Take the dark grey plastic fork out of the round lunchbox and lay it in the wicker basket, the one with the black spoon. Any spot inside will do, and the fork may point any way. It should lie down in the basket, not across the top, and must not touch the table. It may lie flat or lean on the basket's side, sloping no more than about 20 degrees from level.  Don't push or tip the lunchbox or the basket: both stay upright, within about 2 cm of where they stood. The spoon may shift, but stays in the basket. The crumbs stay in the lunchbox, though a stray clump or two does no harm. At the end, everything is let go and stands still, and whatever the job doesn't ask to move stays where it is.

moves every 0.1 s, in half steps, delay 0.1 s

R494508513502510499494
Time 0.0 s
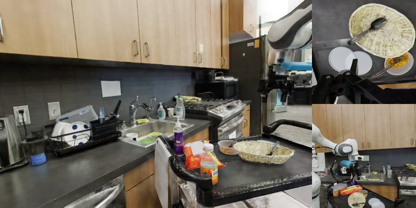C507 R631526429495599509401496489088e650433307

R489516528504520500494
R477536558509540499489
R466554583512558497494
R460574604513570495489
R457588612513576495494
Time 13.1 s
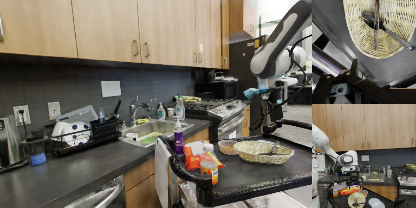C507 R633550424514599495542498591088e629427323

R494500501
R497502502
R499502503
hold
hold
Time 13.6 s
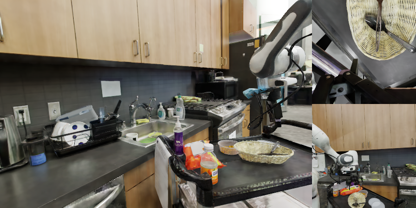C507 R632550424513599494541500591088e630427324

hold
hold
hold
hold
hold
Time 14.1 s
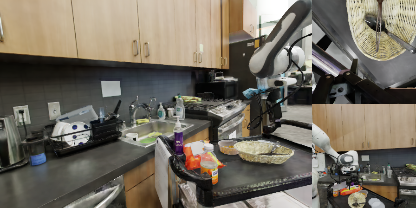C507 R631550424513599493541501591088e630426325

hold
hold
hold
hold
hold
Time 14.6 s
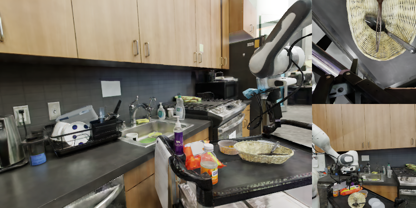C507 R631550424513599493541501591088e630426325

hold
hold
hold
hold
hold
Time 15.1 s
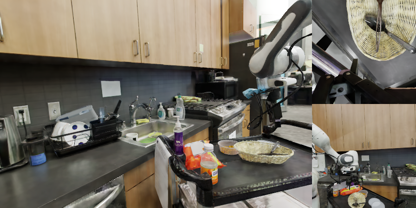C507 R631550424513599493541501591088e630426325

done
